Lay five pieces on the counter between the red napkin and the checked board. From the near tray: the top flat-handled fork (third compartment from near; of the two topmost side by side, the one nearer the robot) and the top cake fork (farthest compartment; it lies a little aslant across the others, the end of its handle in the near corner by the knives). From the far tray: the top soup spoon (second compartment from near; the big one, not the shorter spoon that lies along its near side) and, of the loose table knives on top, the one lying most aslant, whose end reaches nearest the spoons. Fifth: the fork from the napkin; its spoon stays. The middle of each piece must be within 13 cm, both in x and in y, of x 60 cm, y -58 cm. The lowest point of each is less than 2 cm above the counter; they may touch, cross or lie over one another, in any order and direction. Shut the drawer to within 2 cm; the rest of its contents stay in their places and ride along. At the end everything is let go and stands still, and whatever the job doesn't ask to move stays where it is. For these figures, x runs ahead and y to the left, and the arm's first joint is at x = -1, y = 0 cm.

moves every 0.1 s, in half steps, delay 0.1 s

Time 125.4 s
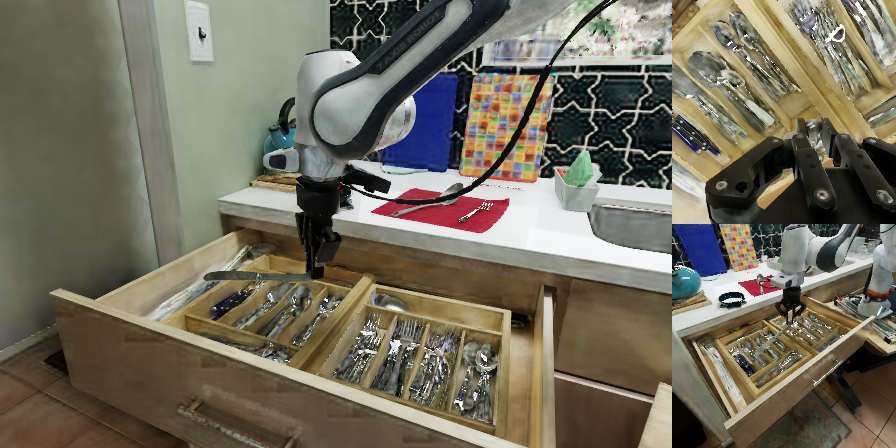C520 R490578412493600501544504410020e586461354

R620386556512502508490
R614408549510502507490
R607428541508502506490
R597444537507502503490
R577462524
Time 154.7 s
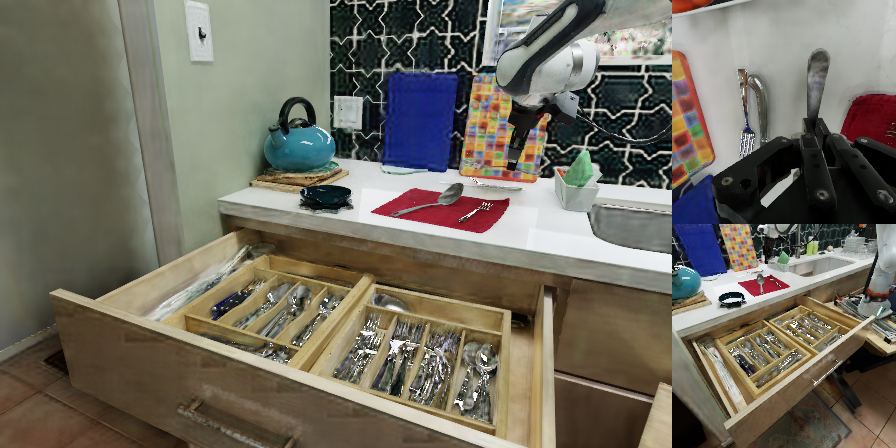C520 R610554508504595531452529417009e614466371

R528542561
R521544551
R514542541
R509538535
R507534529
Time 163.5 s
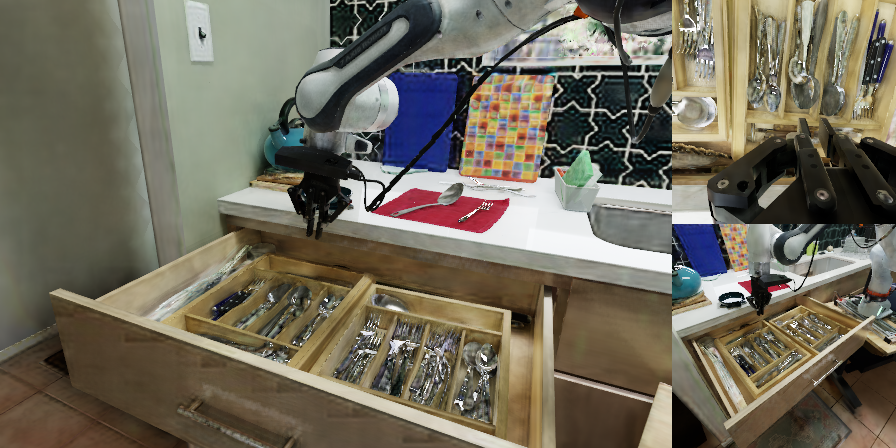C520 R486578447486599501408486535017e574475364

R466554469496516505500
R467558470496512505500
R464566468496512505500
R472552474497508503500
R475554478
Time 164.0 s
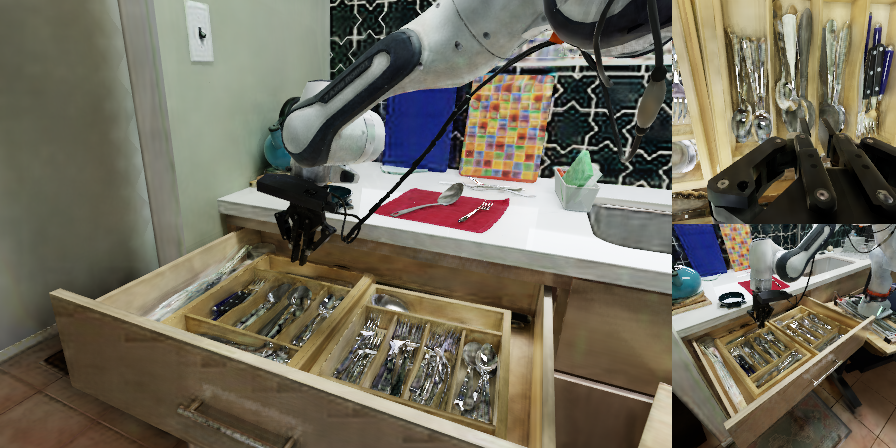C520 R478591442483599500412485545017e569480365

R479548484
R479542488
R480536491
R483530494
R486522498
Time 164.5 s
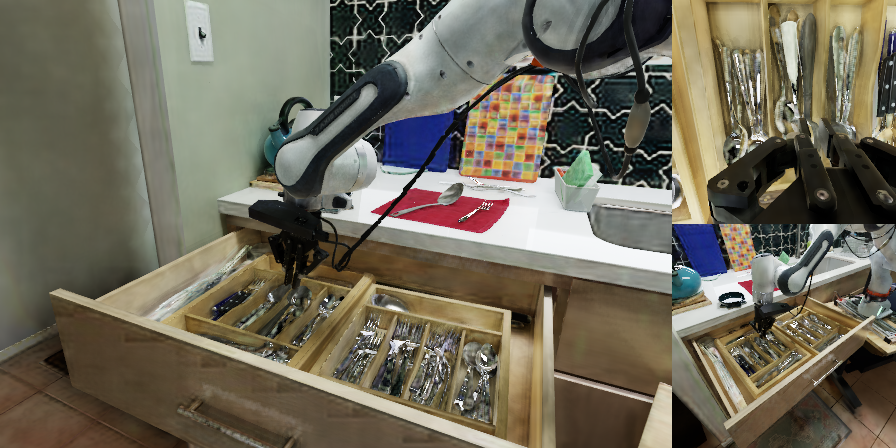C520 R475602439483599500413485546017e565485367

R487516499
R489512500
R492504499
R492502499
R493504497
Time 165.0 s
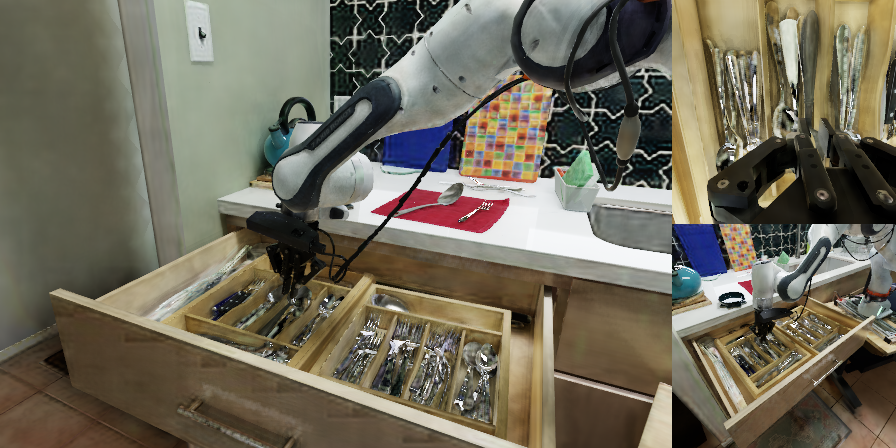C520 R474607439483598500413485546017e564489368

R491506496
R493504497
R493500497
R495496498
R495492498
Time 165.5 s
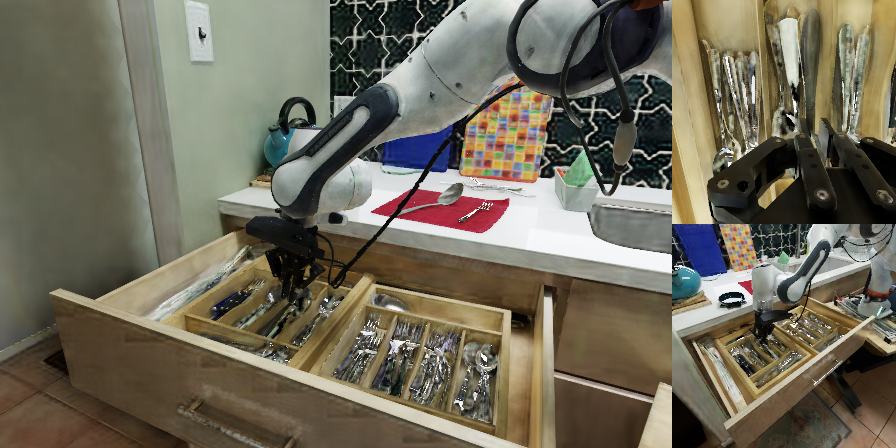C520 R473609439483598500413485546017e563490368

R495490498
R495490496
R498492495
R502496496
R505496498
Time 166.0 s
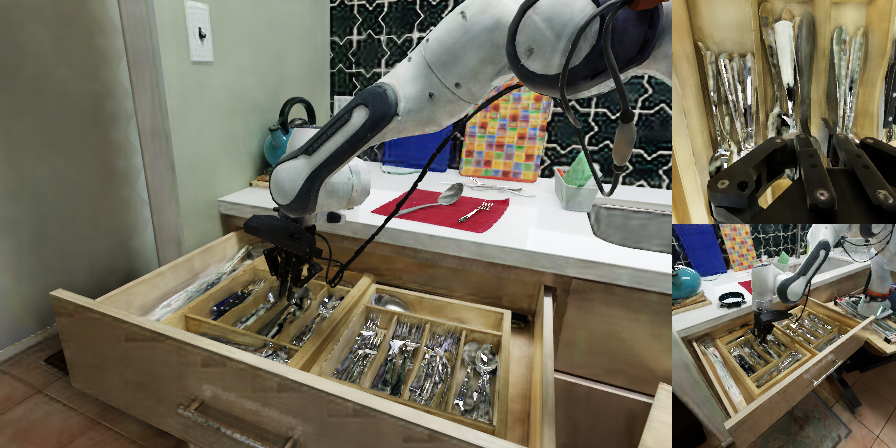C520 R472608439482598500413484546017e563490368

R505498498
R507498499
R507498499
R505498498
R505498498
R506498496
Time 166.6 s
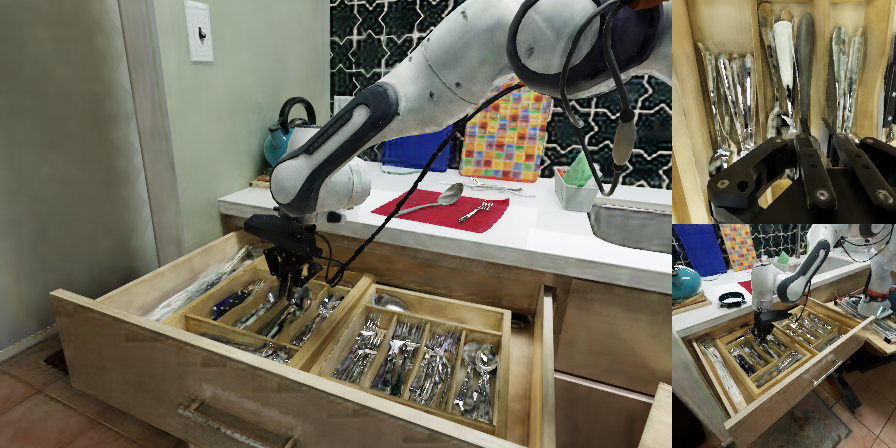C520 R472608439482598500413484547017e563490369

R503498497
R503498497
R503496499
R503496499
R503496499
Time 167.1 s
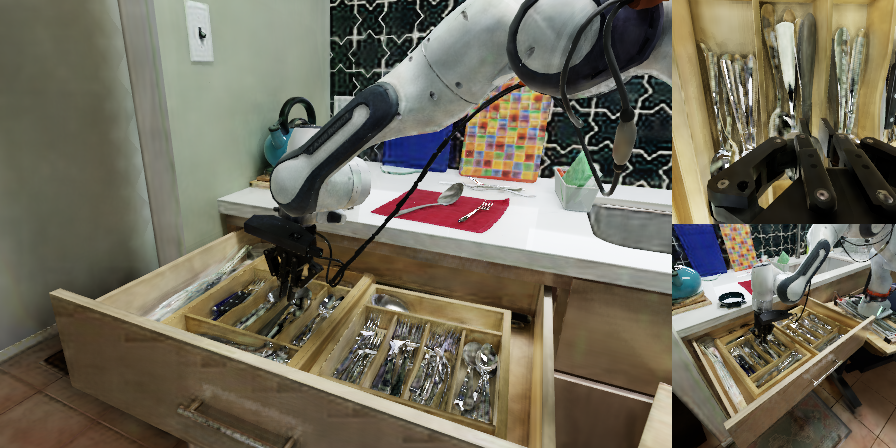C520 R472608439482598500413484546017e563490369

hold
hold
hold
hold
hold
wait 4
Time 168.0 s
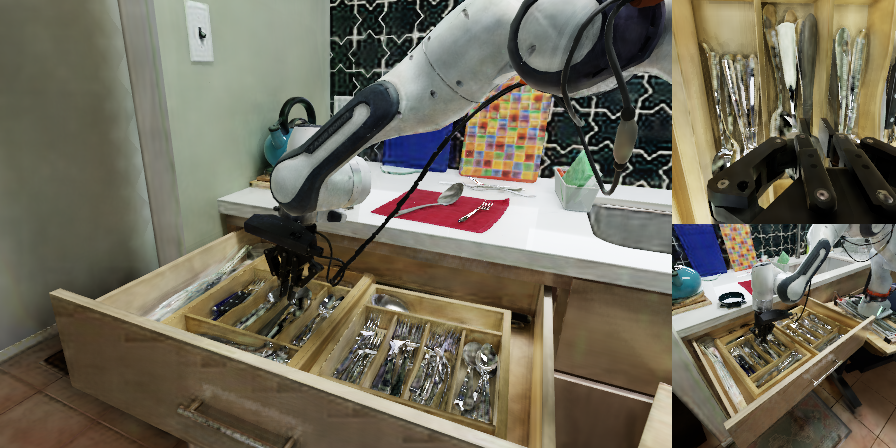C520 R473608439482598499413485546017e563490368

hold
R501506503
R500514504
R498518504
R498522505
R495524506
R492526507
R489526510
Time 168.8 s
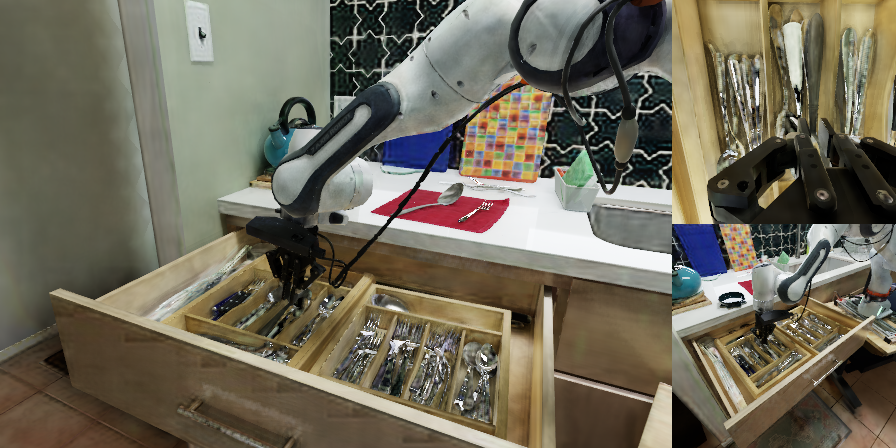C520 R474609438483599499413486546017e563490368

R486528511
R484528512
R483528514
R480526515
R479526517
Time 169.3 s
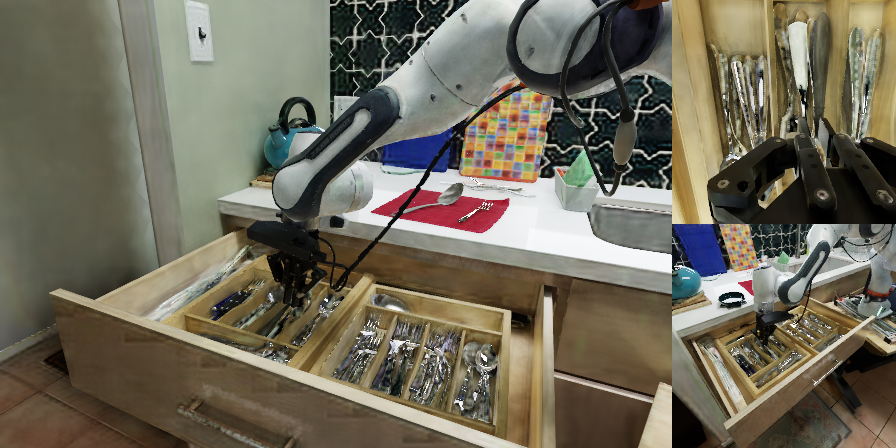C520 R474611437484599498413487547017e563491369

R479526517
R479528517
R479530517
R479530517
R479528517
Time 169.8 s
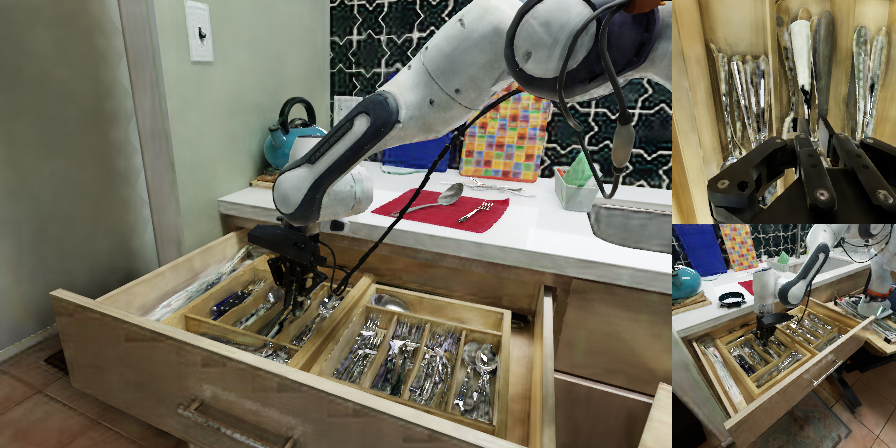C520 R475613437484599498413487547017e563491369

R478522519
R479522517
R479522517
R479522517
R479522517
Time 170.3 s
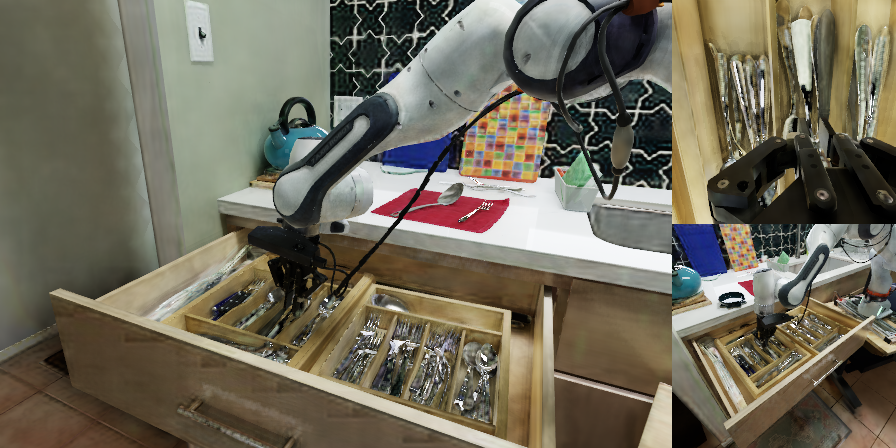C520 R475614437484599498413487547017e563492369

R480522515
R480522515
R483522514
R484522511
R489522506
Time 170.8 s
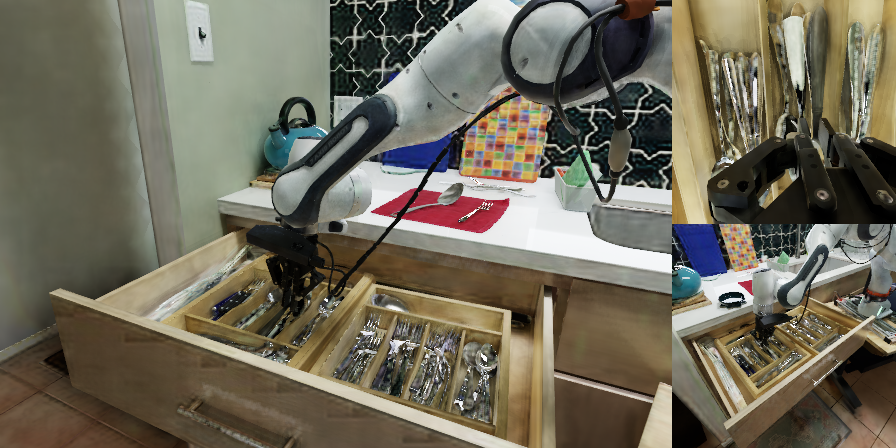C520 R473613439483599499413485547017e562493370

R491522505
R492512503
R493510501
R493510501
R495510502500498500482
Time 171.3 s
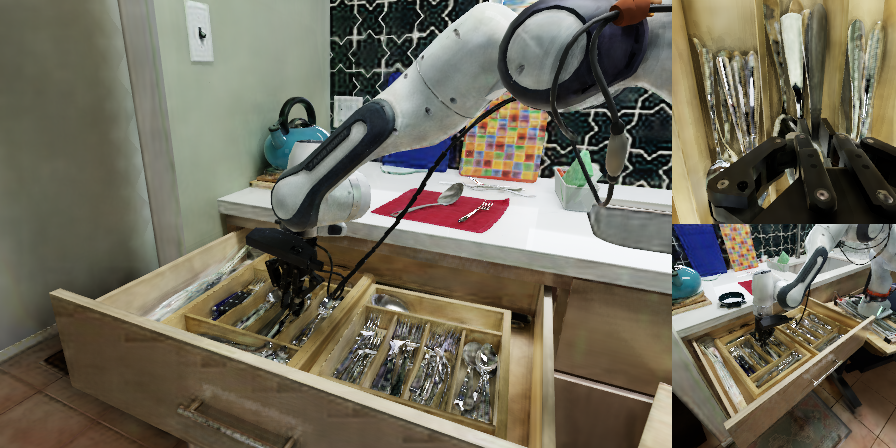C520 R473615439482598499413485547017e562494370

R497508501500498500482
R498510499500498500485
R502510496500498500491
R503504497500498500491
R503496497500498500491
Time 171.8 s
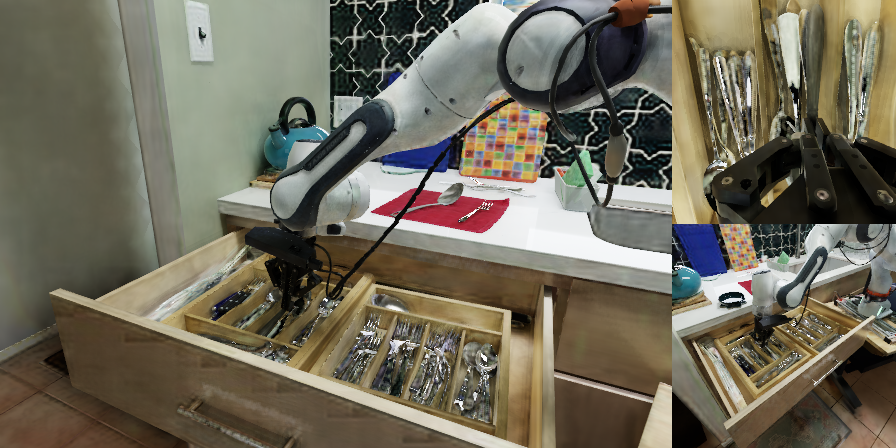C520 R472615440482598500413484547008e562494370

R503492497
R503486497
R503478497
R503470497
R503460497
R503450497
R504436495
R504424495
R505412494
R508408493
R508420493
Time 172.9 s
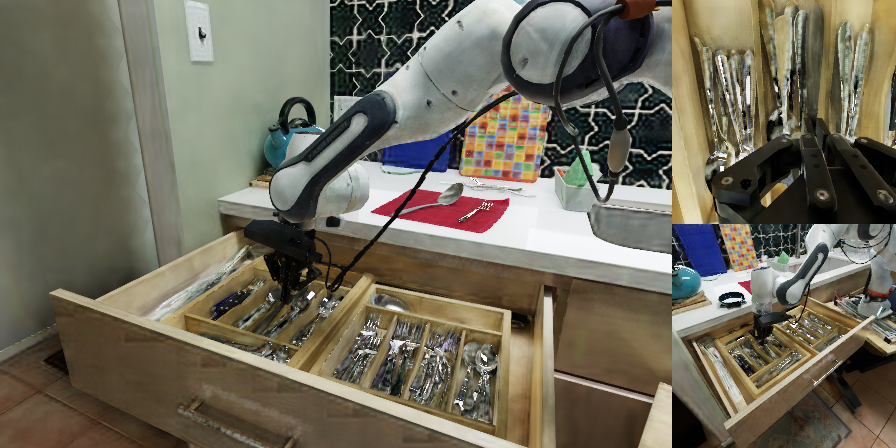C520 R472610440482598500412484546009e563492369

R509436491
R510452491
R511462490
R514468489
R515472487
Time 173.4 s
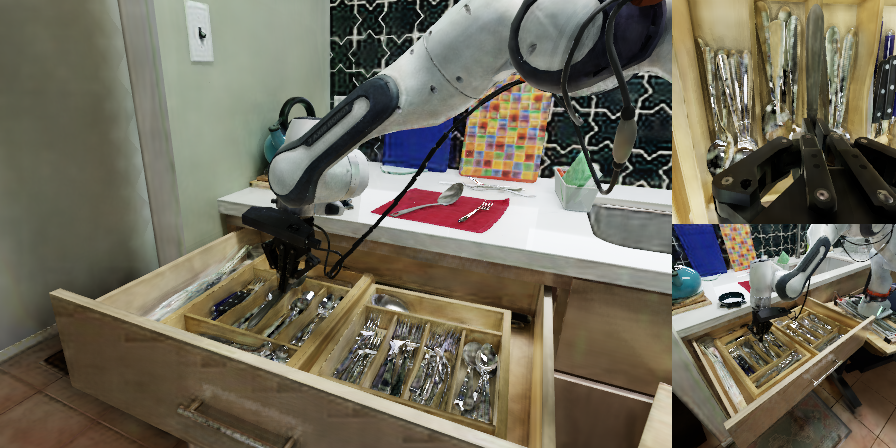C520 R471604441482598501412483545009e564489368

R515474487
R515480487
R514488489
R510496491
R504502495
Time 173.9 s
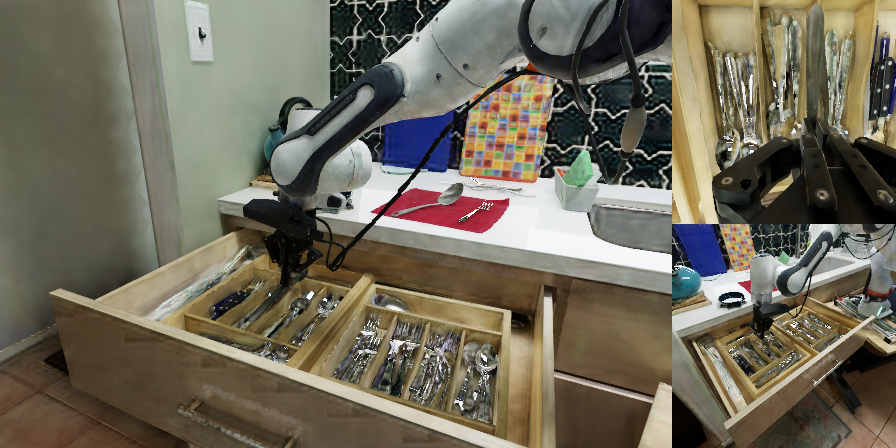C520 R472600439482598500412484546009e565486367

R500506500
R497506503
R496504505
R494502504
R494502504
R494502504
R494502504
R494502504
R494502504
R494502504
R494502504
R495504502
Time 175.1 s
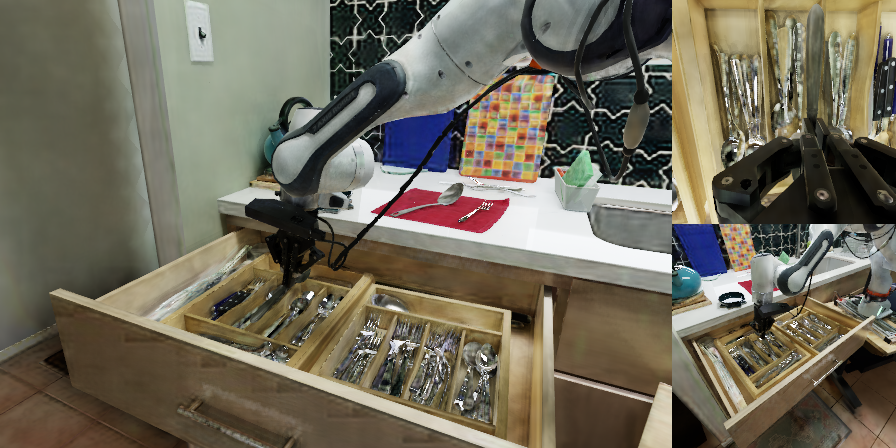C520 R473600439482598499413484546008e565486367

R497504503
R497504501
hold
hold
hold
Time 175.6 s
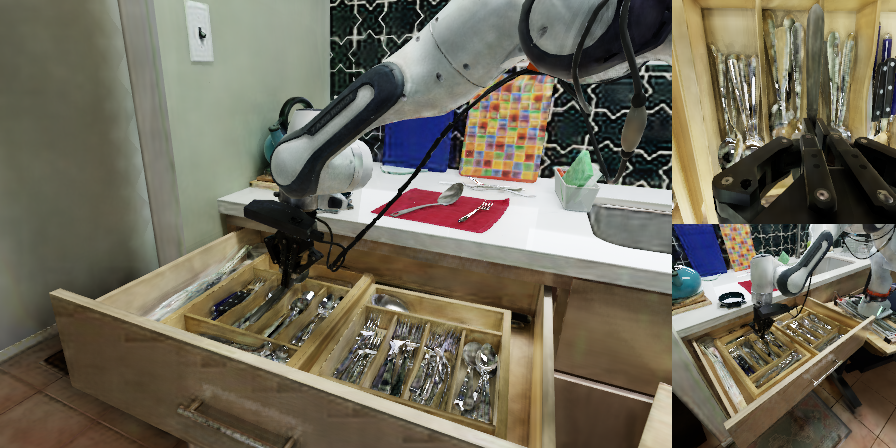C520 R473601439482598500413484546008e565486367

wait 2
R504484502499496497491
R506470501500492496491
R509436504499484493491
R515406505500478491491
R523368508499470487491
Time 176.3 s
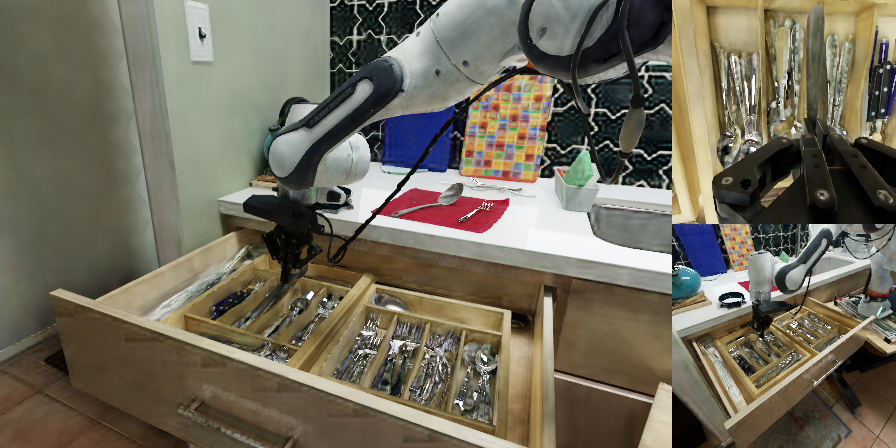C520 R472597440483599498410486542008e565486367

R531344509501464483491
R546334519504460482491
R558336526505460480491
R582356543505458480491
R600376556503458479491
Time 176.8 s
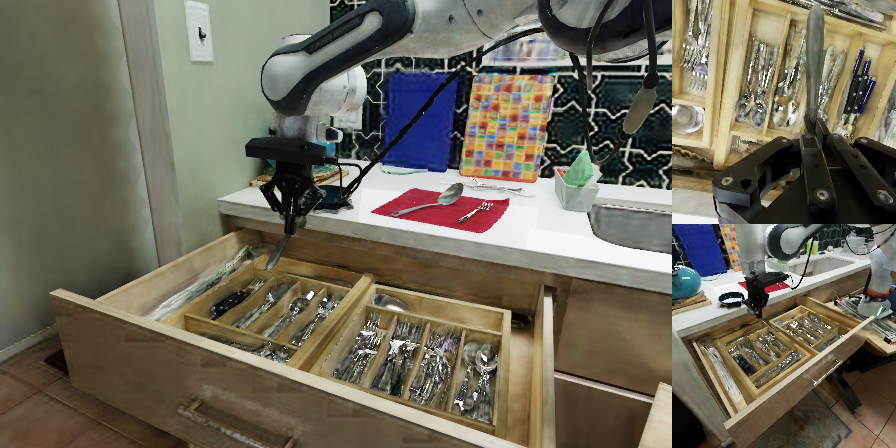C520 R477566442494600494401495516008e568480365

R606414563504464482491
R605444564503470484491
R599466562503472484491
R576480545504480486491
R575486547503480488491
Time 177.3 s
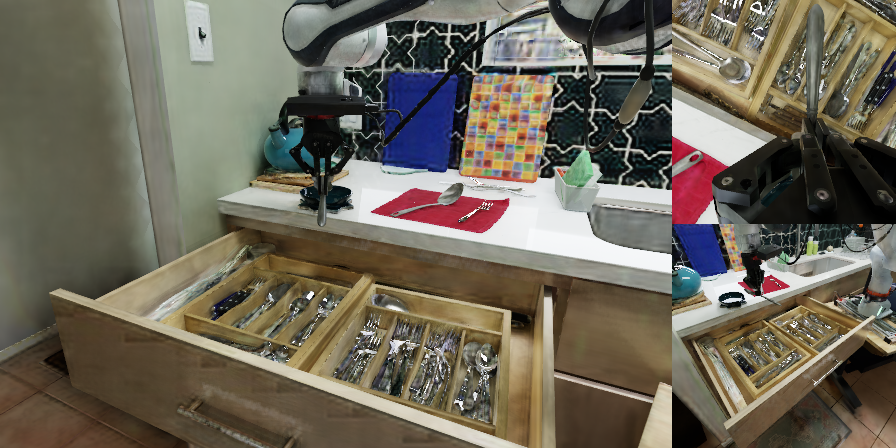C520 R494554451503600493400503496008e573479367

R579492548504478486491
R591494556504476486491
R578496550506482487491
R580496551505482489491
R585496551504480486491
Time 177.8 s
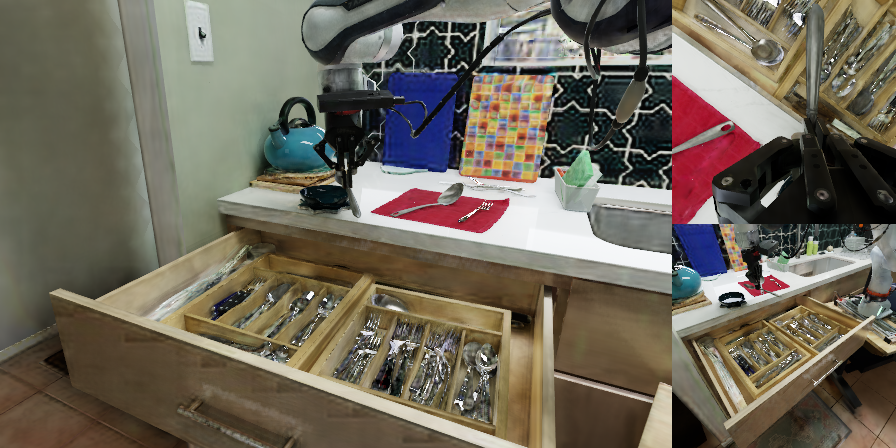C520 R505553458508599494402507483008e575479369

R594496555504476486491
R580496547504480486491
R581496549504480486491
R585496549504480486491
R592496554504476486491
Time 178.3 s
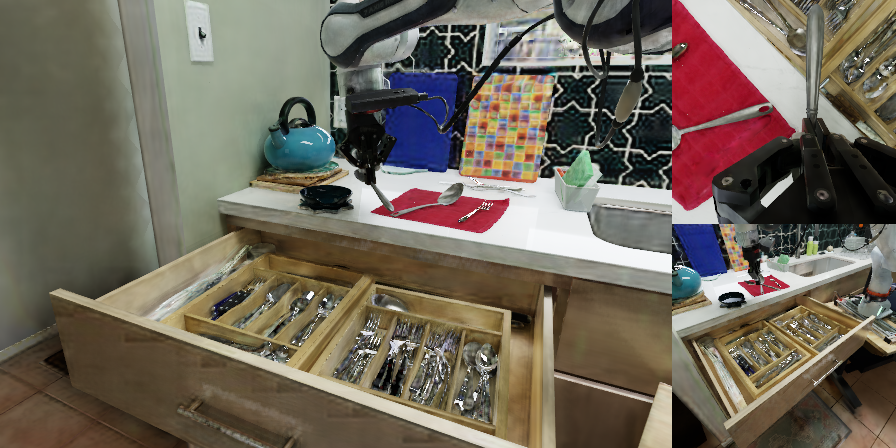C520 R518553466514599495405512470008e578479372

R579496548503482488491
R583498550504480486491
R585498551504478486491
R591500556505476485491
R577500548504482486491
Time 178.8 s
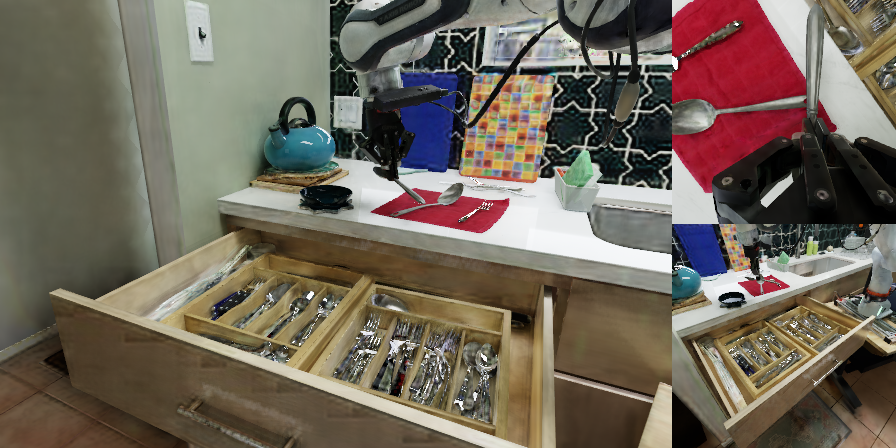C520 R532553474520598497411517457008e581479374

R581502549503480488491
R584500553504478486491
R592500559506476487491
R576500551505480489491
R576502556507480490491
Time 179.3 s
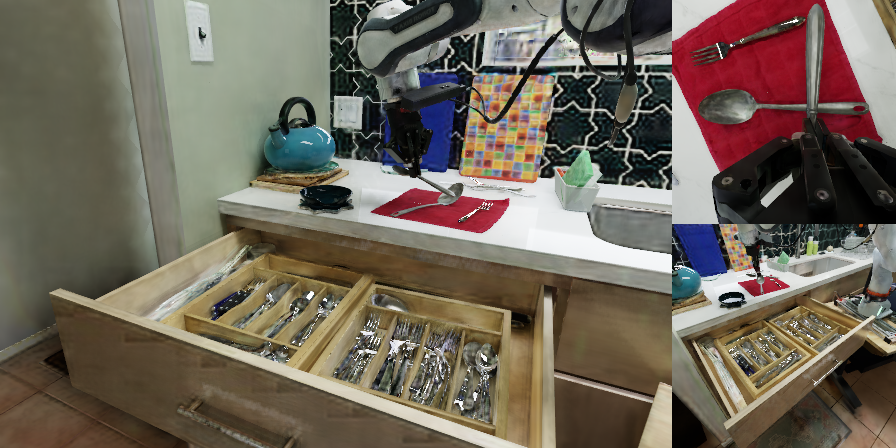C520 R546553481525597499419521446008e584479376

R579502559508478488491
R587502565508474488491
R574504555507478490491
R576504556507478490491
R581502558508476488491
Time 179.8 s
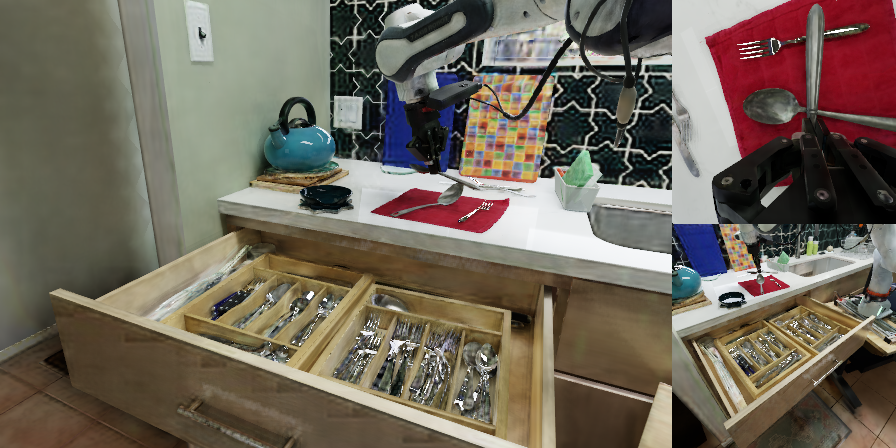C520 R559552489530595503427524436008e587479378

R588502563507474485491
R573502552508480488491
R575504553507478490491
R579502557507476490491
R589502562506474487491
